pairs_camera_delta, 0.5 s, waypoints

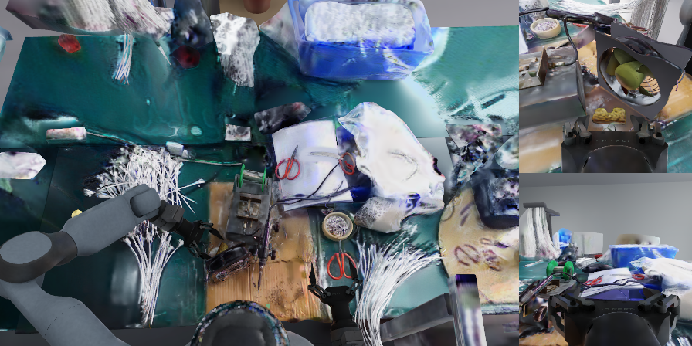R 198 244 1132, -10 -83 55, 100 -8 5, 103. L -134 242 1285, 66 55 52, -34 83 -44, 71. Camera 1273, 0 -46 -89

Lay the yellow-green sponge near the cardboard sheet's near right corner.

R: position x=+0 y=+0 z=+0 | L: position x=+8 y=+11 z=+14 rotation rx=+0.0 ry=-0.1 rz=+0.1 grip=-2
